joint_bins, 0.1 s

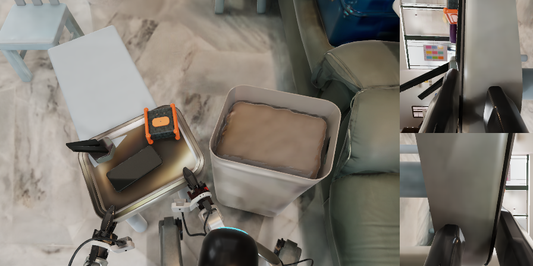R joints -68 -3 57 10 -61 35 12, 346 158 492, 77 64 0, 0 0 100, 19. L joints 21 30 54 -6 36 -47 2, 191 344 493, 100 -4 0, 0 0 -100, 14. Camera 2 7 1408, 47 13 -88, 18 -98 -5

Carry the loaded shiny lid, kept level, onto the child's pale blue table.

128 128 128 128 128 128 128 0 128 128 127 127 128 129 126 0
